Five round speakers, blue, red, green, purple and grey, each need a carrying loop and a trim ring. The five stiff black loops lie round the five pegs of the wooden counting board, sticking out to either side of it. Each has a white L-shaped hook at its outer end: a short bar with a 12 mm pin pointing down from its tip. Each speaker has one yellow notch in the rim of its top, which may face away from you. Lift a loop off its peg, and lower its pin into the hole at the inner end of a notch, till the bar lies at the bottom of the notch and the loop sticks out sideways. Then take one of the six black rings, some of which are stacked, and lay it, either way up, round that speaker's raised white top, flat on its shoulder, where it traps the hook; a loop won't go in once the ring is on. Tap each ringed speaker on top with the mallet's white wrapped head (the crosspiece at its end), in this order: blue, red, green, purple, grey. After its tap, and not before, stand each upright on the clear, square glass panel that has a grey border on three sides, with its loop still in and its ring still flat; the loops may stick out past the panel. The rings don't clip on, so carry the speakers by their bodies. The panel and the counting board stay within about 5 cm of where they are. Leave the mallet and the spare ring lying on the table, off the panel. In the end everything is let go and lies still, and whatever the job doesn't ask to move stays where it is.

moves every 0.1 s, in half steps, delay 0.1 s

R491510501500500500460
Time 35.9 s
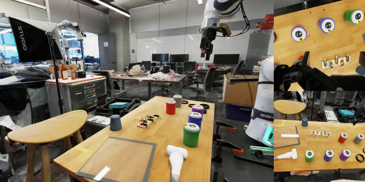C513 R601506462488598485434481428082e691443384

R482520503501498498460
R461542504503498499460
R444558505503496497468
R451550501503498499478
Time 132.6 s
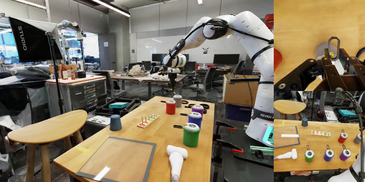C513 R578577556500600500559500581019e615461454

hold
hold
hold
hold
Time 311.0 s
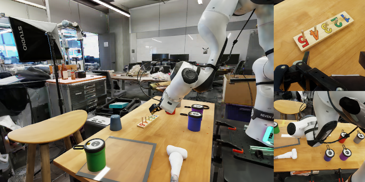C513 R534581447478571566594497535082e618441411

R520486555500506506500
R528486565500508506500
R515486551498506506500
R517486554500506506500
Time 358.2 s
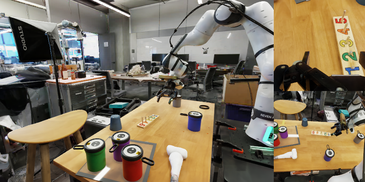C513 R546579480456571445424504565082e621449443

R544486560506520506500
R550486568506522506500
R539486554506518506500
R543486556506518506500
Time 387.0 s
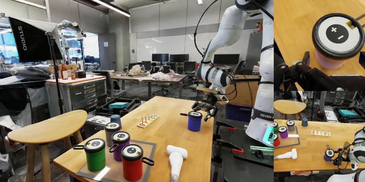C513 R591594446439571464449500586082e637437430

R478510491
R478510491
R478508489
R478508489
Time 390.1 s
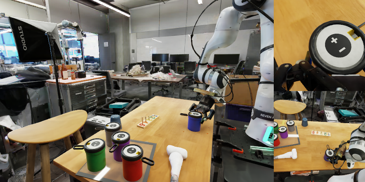C513 R586595445440572465450500587075e635437428

R450424465497496501490
R430432450499494504490
R418448441499492502490
R439462453
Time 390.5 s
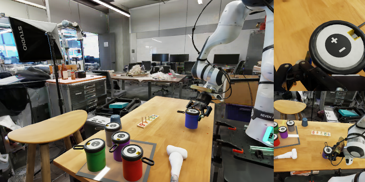C513 R577589439441572463446499584075e637435423

R438472457497498501490
R430474463497500503490
R415476463497500503490
R426478470
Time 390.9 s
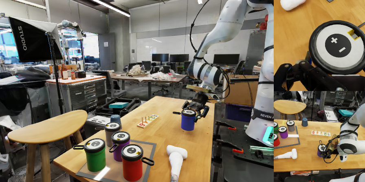C513 R568588432442572461444499583075e635435419

R420482466497498501490
R417486465497498501490
R408488460496496501490
R424488470
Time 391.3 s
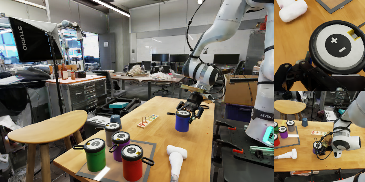C513 R559587426443571460441499581075e632436418

R420490466
R416490467496500501490
R406490460497498501490
R420488468
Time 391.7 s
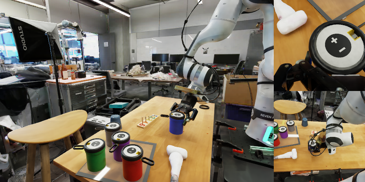C513 R548587419444571457438499579075e626438417

R417488465498498499490
R413488464496498501490
R403488461496498501490
R417488470
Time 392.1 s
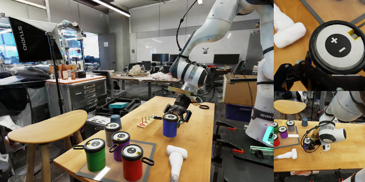C513 R538587413446572455436499576075e621440417

R416490467496500501490
R412490466497500501490
R403488461497498501490
R418486468
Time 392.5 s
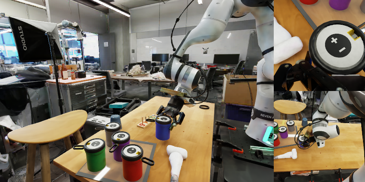C513 R530588408447572454434499575075e617442417

R415486465496498501490
R413488464
R415488469498498499490
R416494467498496499490
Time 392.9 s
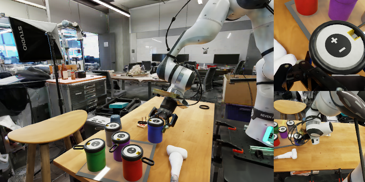C513 R518588401448571453432499573075e611446416

R422498469
R430498476
R444508484498498499490
R454512492
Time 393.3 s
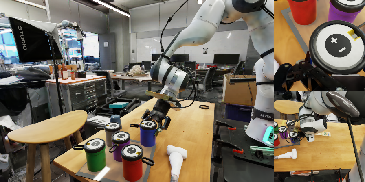C513 R511589397449571452431499572075e606449416

R463512497
R470510501
R474508502
R478498503
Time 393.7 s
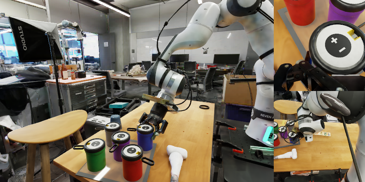C513 R509593396450572452431500572075e602452416

R478496503
R480496504
R480498504
R480500504
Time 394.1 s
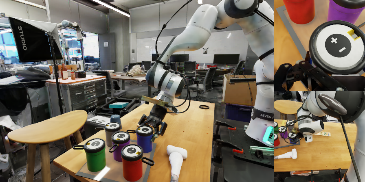C513 R509595396450572451431501572075e601453417

R482500503
R484500503
R484500503
R486500504
R486500504
R488500505
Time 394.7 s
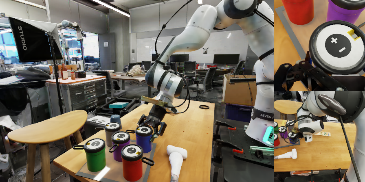C513 R508595396450571451431500572075e600454417

R491500503
R495500503
hold
hold
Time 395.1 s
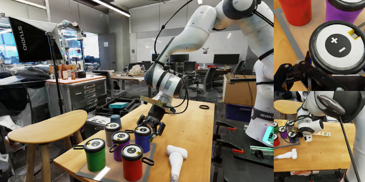C513 R506595396449571451431500572075e600454417

hold
hold
R501500503500498500514
R501500503500498500507
R501500503500498500507
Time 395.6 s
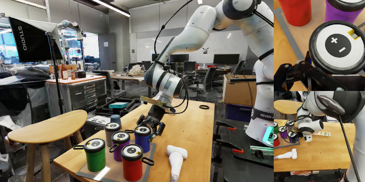C513 R506595396449571452431500572080e600454417

hold
R504500495
R504500493
R504500495
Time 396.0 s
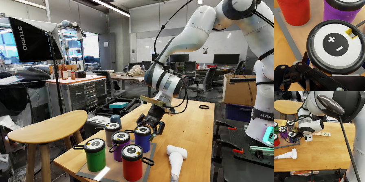C513 R506595397449571451431499572082e600454417

R503500497
R505500497
hold
hold
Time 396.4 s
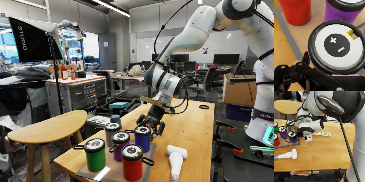C513 R506595396449571451430499571082e600454417

R511496506
R517492514
R531480527
R543466537
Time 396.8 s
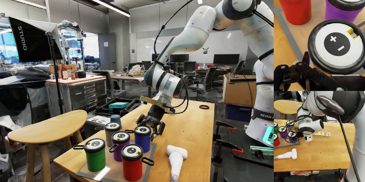C513 R507595397450571451430499571082e601453417

R556434547
R563408553
R567380553
R568362549
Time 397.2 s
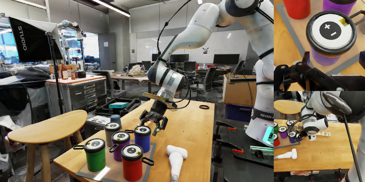C513 R513586406450571451429500571082e610447417

R567358540
R565362533
R559384525
R553404519
